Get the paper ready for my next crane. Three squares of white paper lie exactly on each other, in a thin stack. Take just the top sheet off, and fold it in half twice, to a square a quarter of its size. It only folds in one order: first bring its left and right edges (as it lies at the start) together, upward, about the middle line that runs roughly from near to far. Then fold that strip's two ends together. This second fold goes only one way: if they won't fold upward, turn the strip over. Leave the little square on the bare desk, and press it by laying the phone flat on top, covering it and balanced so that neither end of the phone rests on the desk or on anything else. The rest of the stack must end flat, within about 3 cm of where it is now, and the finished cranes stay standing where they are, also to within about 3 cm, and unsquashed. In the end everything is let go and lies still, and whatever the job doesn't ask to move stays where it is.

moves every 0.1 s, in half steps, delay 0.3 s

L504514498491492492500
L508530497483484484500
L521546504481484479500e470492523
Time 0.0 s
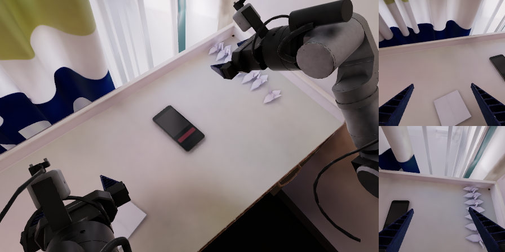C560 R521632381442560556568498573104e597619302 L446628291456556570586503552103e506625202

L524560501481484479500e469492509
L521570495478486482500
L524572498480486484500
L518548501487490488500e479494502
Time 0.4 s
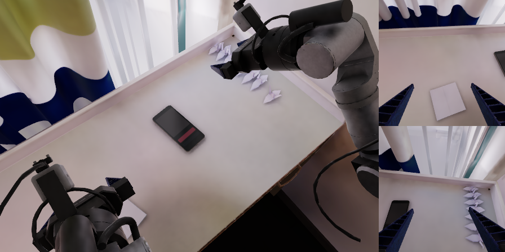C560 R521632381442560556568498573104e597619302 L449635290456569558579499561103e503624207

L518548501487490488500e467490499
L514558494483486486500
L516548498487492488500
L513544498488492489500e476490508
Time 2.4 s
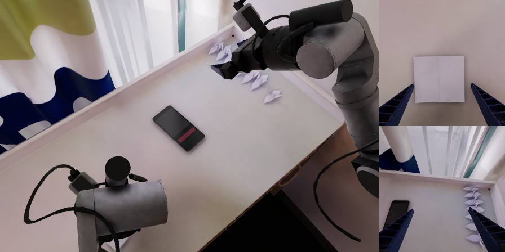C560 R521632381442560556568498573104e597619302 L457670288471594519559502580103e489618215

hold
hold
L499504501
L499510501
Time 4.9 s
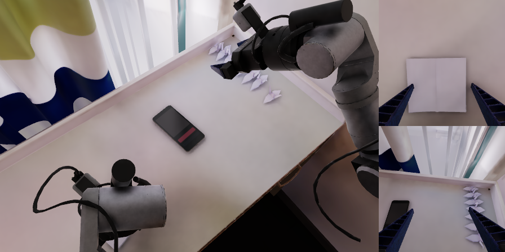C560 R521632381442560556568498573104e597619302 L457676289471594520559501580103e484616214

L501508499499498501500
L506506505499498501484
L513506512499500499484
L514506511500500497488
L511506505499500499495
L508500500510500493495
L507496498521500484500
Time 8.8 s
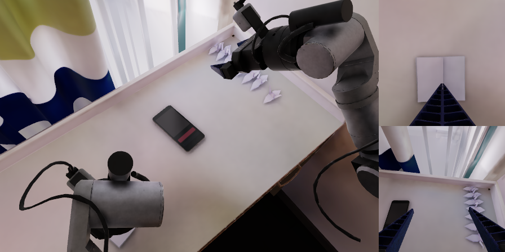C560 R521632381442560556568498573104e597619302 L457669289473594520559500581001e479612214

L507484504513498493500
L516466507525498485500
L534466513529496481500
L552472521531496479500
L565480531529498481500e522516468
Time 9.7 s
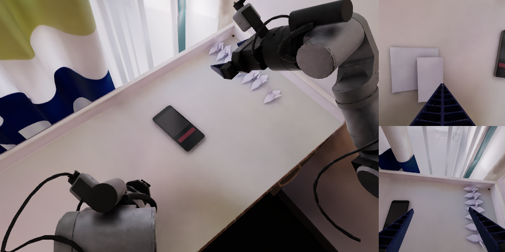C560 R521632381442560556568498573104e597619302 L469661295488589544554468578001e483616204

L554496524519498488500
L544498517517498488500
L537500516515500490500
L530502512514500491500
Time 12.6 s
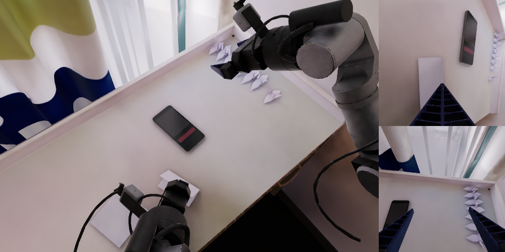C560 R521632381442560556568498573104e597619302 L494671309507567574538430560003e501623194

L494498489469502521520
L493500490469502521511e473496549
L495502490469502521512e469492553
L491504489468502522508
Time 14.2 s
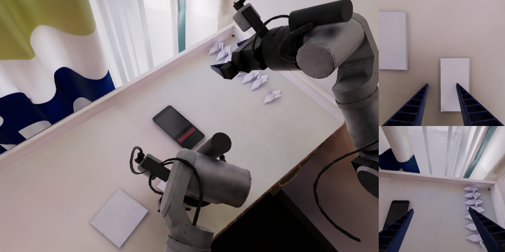C560 R521632381442560556568498573104e597619302 L489676302471594519553500585051e492616228

L499488504503538500507
L500490503500538500505
L501492501500538500508e460476487
L500488506503538500506e459474488
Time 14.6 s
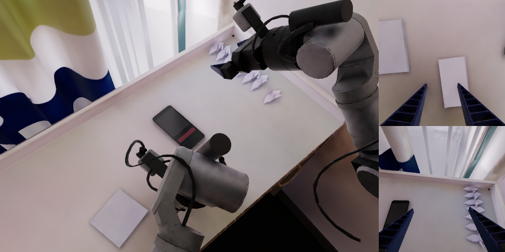C560 R521632381442560556568498573104e597619302 L489673302474594522566500575056e485612227

L499488507501540501507
L500490508500540500505
L500492511500538500507
L499494510500538500505
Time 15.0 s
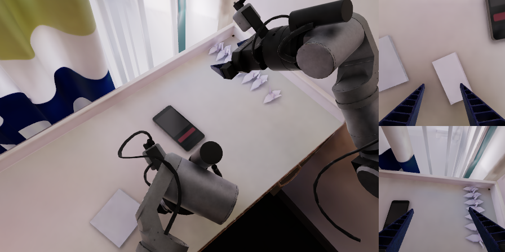C560 R521632381442560556568498573104e597619302 L490671302482594529584500554065e478609224

L500498508500538500507
L496500510501536501505
L499502510501538499508
L497504509500538500505
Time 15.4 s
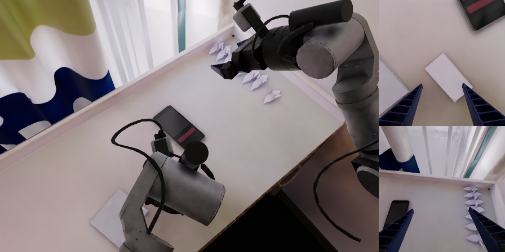C560 R521632381442560556568498573104e597619302 L490670304491594532595499530073e474605224

L496506507500536500507
L499508507500536500505
L495510506500536500507
L496510504500538500505
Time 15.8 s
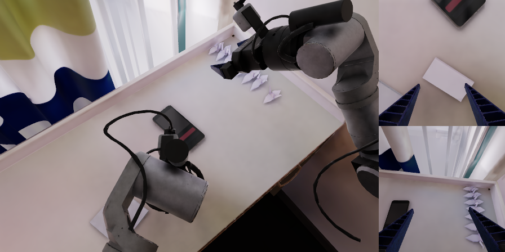C560 R521632381442560556568498573104e597619302 L490670306500594534600499502081e471602223

L494508503500536500508
L496508502500536500506
L496506502500536500507
L496506499500536500505
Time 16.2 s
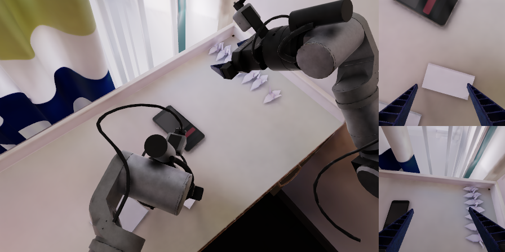C560 R521632381442560556568498573104e597619302 L491672307511594533596498473089e469599224

L494502500501520501500e503502503
L494502500e504506498
hold
L504500498
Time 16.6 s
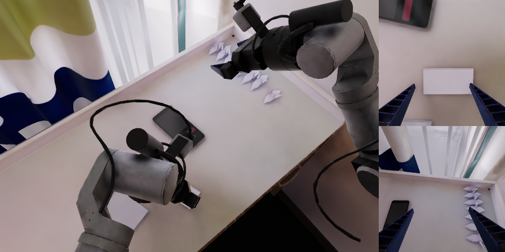C560 R521632381442560556568498573104e597619302 L491673308519594528585498447098e468597226

hold
hold
hold
hold
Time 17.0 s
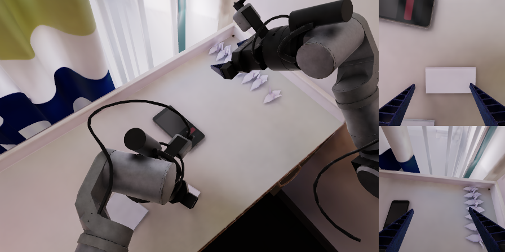C560 R521632381442560556568498573104e597619302 L490673308519594529584499446099e468597226

hold
L504504498
L508506500
L508506500
L508506500500498500500
L508508500
L510504501
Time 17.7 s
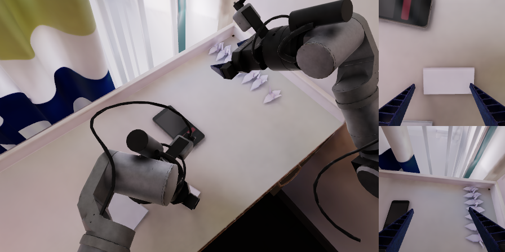C560 R521632381442560556568498573104e597619302 L491674307519594528584499447099e468598226

L504506501
L501512501
L500512500
L499510499
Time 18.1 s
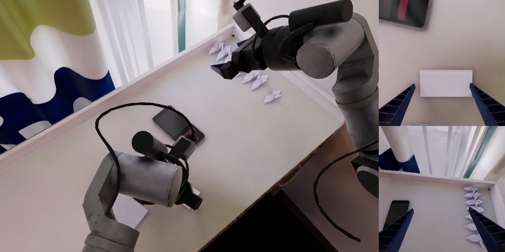C560 R521632381442560556568498573104e597619302 L493675307519594529585499447099e469599226

L499506499
L499508499
L500506500
L499508499
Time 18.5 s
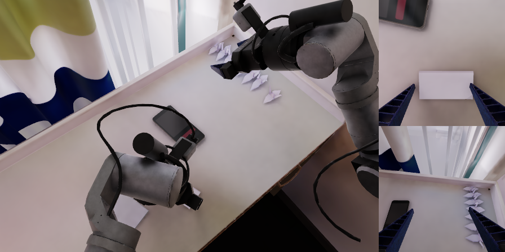C560 R521632381442560556568498573104e597619302 L493676307519594529585499447099e469599226

L500500500
hold
L500498500
hold
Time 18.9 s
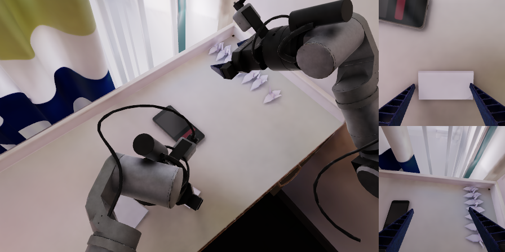C560 R521632381442560556568498573104e597619302 L493677308519594529585499447099e470599226

L500502500
L500506500499502499500
L506504497499502499487
L508504494499500499487
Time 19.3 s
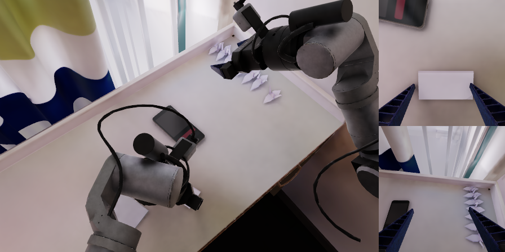C560 R521632381442560556568498573104e597619302 L493677308519594529585499447099e470599226

L507504493500500500489
L504504493499500501495
L503498494508500515495
L501492493516500529500
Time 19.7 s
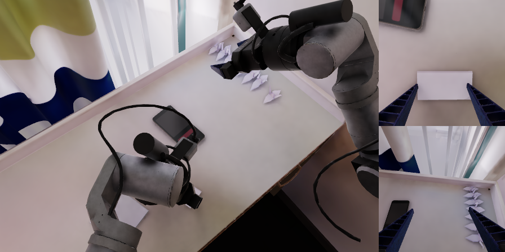C560 R521632381442560556568498573104e597619302 L494677308521594529585498447088e470599226

L510490490519502532494
L511490488519502532500
L512492487518502533494
L514494485518502533500
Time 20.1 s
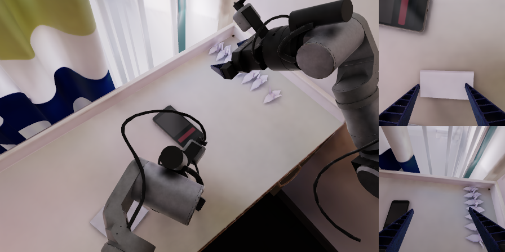C560 R521632381442560556568498573104e597619302 L494675308507593537585514449081e470601223

L518496487518502531492
L519498485518502531494
L511498491509502517509
L503500497500502503511
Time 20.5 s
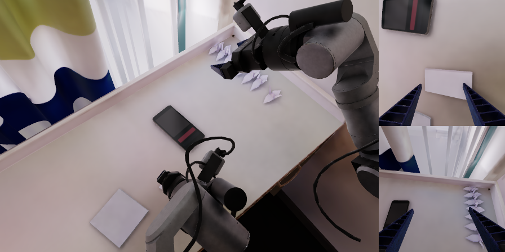C560 R521632381442560556568498573104e597619302 L495672307484585551577543453073e473605219

L492506500488500486507
L492514500479500472500
L484516502479498469500e480480506
L486516500479498469500e485484508
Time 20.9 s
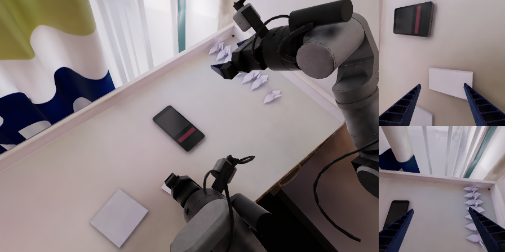C560 R521632381442560556568498573104e597619302 L497671306478581555573551455078e475608218

L487518499478498468494
L489518497478498468494
L490516496481498471485
L493514496481496474488
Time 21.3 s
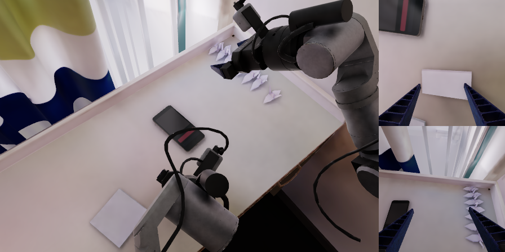C560 R521632381442560556568498573104e597619302 L497673306496590544581528449079e472604220

L497510494488496486480
L501504493497498497485
L511504488497500500481
L510504487497500500488
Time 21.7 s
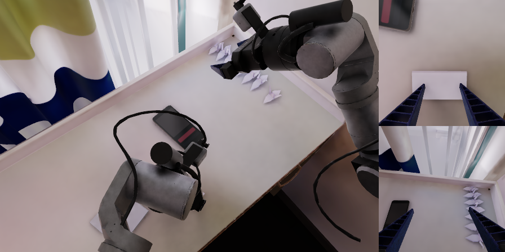C560 R521632381442560556568498573104e597619302 L498676305519594530585500447060e470601224

L501492493499500501489
L493480499500500503494
L485470508502500504486
L482462513501502501488
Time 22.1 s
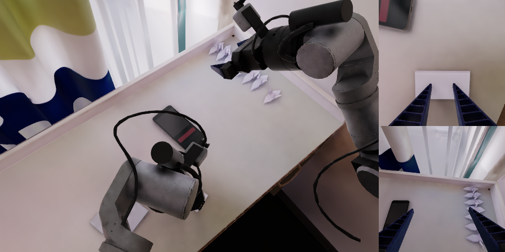C560 R521632381442560556568498573104e597619302 L499676304519594529585499447038e470601224

L483470512501500501483
L482478510501500501489
L489488506500500500482
L489494506501500501487
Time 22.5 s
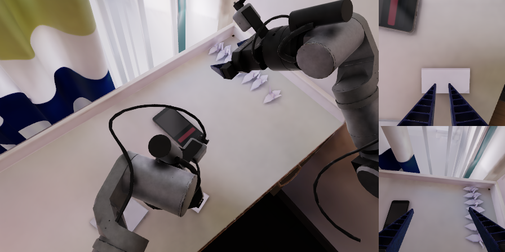C560 R521632381442560556568498573104e597619302 L498672305519594529585499447024e469599224

L493498502
L494498500
L496498502
L496500502
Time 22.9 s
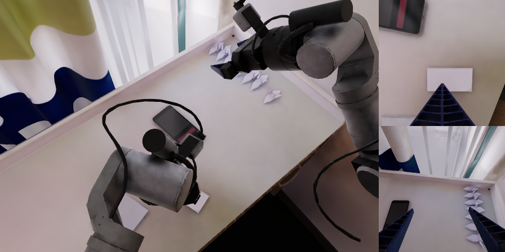C560 R521632381442560556568498573104e597619302 L496669306519594529585500447000e468598225

hold
L496500502496484499514
L496500502491468497508
L500502506491464497510
L500502506490464499505
L500504506490462499511
L500502506491464497508
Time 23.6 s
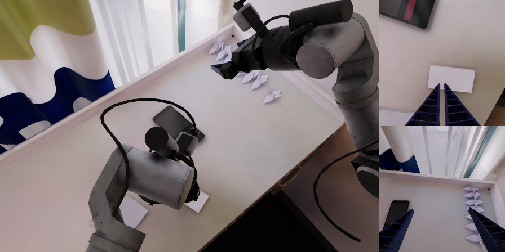C560 R521632381442560556568498573104e597619302 L495669306515595528592497461009e469598226

L499504504491464497511
L497504506491462497507
L500504506491464497511
L499504504490464499508
